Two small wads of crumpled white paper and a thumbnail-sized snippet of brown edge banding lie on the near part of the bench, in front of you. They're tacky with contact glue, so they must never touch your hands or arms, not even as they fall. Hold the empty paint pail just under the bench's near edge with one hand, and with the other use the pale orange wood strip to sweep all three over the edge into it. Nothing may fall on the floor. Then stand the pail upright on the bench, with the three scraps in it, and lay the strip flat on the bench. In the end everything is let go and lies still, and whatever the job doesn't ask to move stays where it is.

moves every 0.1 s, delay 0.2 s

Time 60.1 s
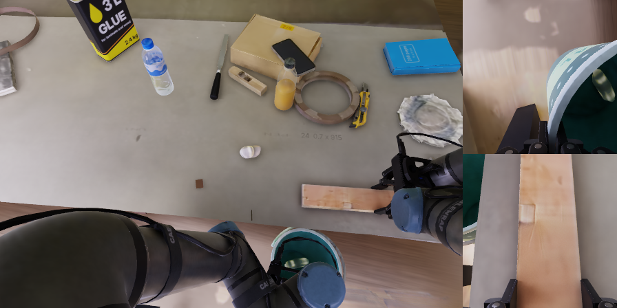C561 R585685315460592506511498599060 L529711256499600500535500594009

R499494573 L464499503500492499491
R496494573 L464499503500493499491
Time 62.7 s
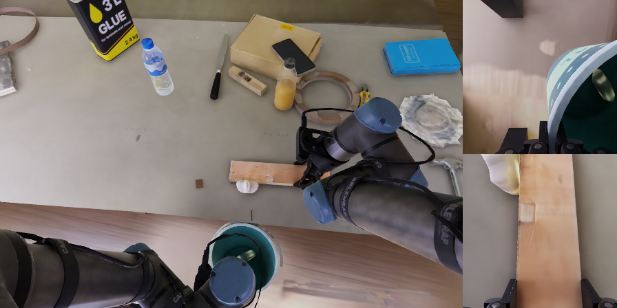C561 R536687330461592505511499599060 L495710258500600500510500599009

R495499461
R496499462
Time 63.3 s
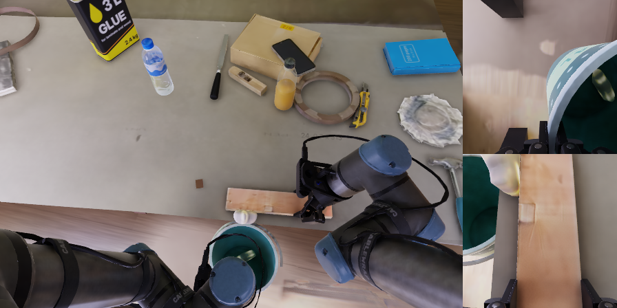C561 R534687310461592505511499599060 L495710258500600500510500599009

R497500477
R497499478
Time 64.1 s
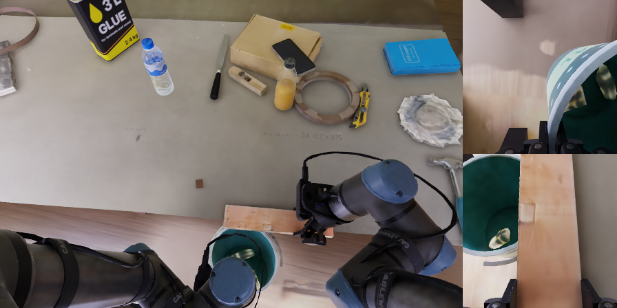C561 R532687298461592505511499599060 L495710258500600500510500599009

hold
R496498507 L495500502500493500491
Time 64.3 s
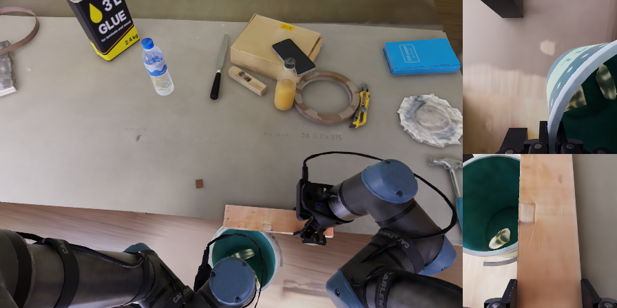C561 R532687298461592505511499599060 L495710258500600500510500599009

R493495513500499499490 L490500503500486500491
R485491527500497499490 L482500506500476500491
R480489536500496499490 L478500507500472500491
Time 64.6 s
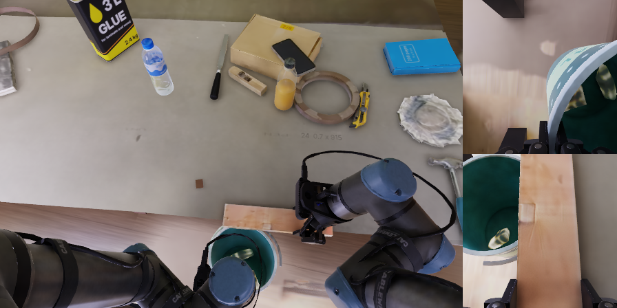C561 R531686300461592505511499599060 L493710259500600500506500600009

R472488548500495500490 L479500507500473500491
R470489552500495500490 L483500506500478500491
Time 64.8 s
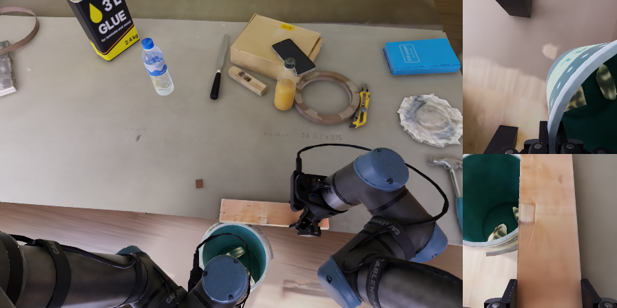C561 R529685305462592505509499600060 L490710260500600500491500600009

R468492555500495500490 L492500503500488500491
R469495555500495499490 L497500502500495500491
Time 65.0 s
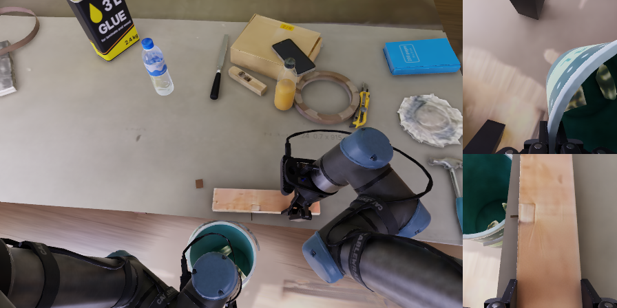C561 R524682314462592504506498600060 L486710261500600500474500597009

R468498555500495499490
R468499556500494500490
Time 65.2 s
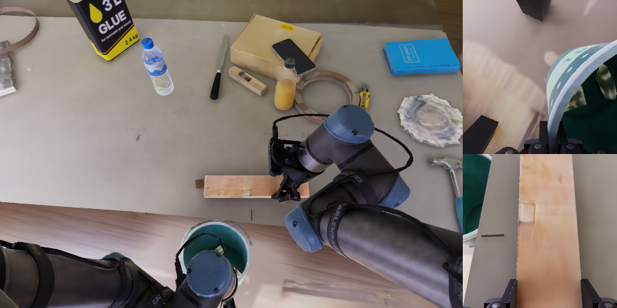C561 R518681324462592503503498600060 L485710261499600500467500594009

R472505549500495500490
R475510544500496500490
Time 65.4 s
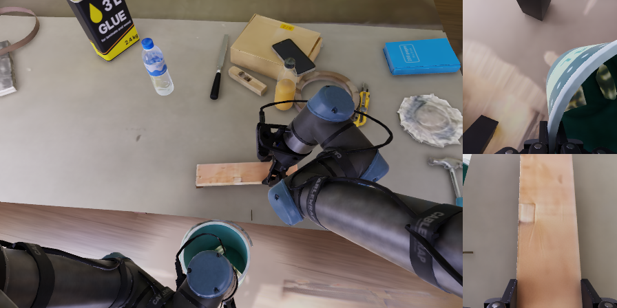C561 R512680334462593501499498600060 L485710261500600500467500594009

R486517525
R494520512
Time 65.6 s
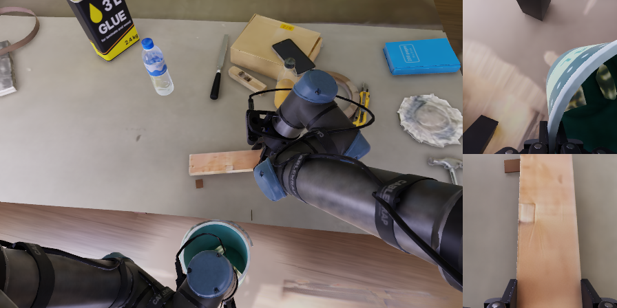C561 R507681343462592500496498600060 L485710262500600500467500594009

R501514495500494499490
R501507490500488498490
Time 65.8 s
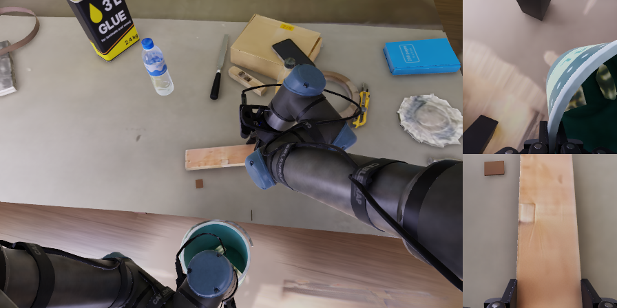C561 R504684348462593500495498600060 L485710262500600500467500594009

R503501480500486497490
R503499476500489498490
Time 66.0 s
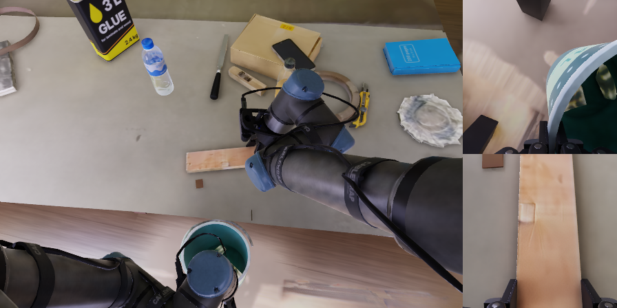C561 R504687347463593498491498600060 L485710262500600500467500594009

R506499468500494498490
R508499464500498498490
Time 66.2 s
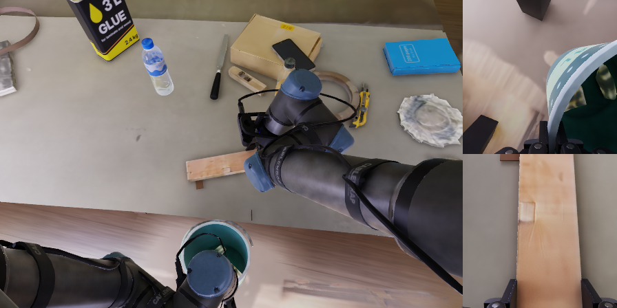C561 R505687344465593495482498598060 L485710262500600500467500594009

R508499461501500497490
R509499461
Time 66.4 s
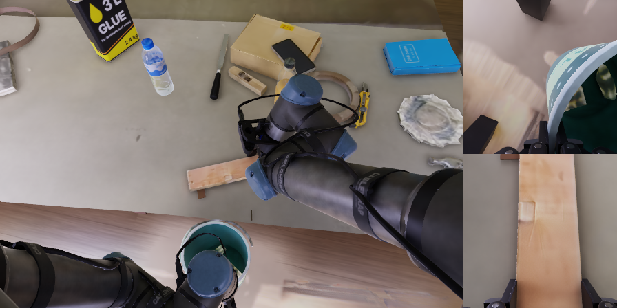C561 R506687338466594494479499598060 L485710262500600500467500594009

R507499466501500498490
R507499470
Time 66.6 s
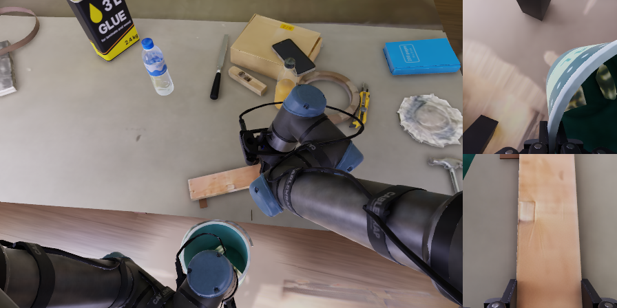C561 R507687331468594494479499598060 L485710262500600500467500594009

R506499473501500498490
R507500473
